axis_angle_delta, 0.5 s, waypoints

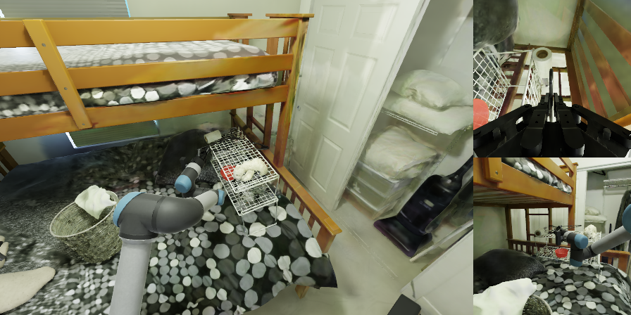R 765 390 413, 97 23 2, -4 6 100, 6. Camera 29 -232 1075, 70 40 -60, 49 -87 0

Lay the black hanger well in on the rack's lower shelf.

position: -18.7 5.0 -1.7; rotation: -0.99 -0.11 -0.07 11.1; gripper: 0.0
